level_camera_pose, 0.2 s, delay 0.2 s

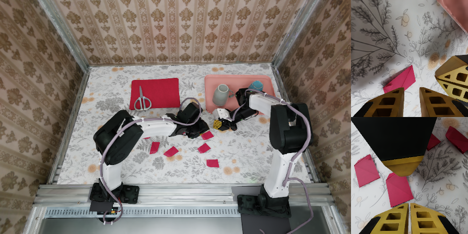R 172 807 406, -74 66 -15, -18 1 98, 0. L 115 806 388, 61 76 21, 72 -65 26, 14. Camera 851, -2 87 50, 100 2 0
R543702352426566485482501598000 L529702347561576521572435526014

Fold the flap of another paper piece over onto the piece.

R533699358426566485482502598000 L516698351559575528568434533015
